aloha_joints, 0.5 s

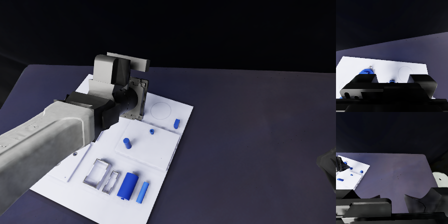R joints 1 72 72 -43 0 0, 332 -245 233, 74 2 -68, 2 -100 0, 73. L joints -13 124 91 -12 0 0, 534 126 51, 69 -16 -71, -23 -97 0, 26. Camera 225 9 538, 53 5 -85, 5 -100 -3
[-0.232, 2.168, 1.589, -0.205, 0.001, 0.002, 0.35, 0.018, 1.257, 1.258, -0.746, -0.002, -0.006, 0.99]

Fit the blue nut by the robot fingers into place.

[-0.231, 2.213, 1.610, -0.197, 0.000, -0.006, 0.35, 0.018, 1.257, 1.258, -0.746, -0.002, -0.006, 0.99]
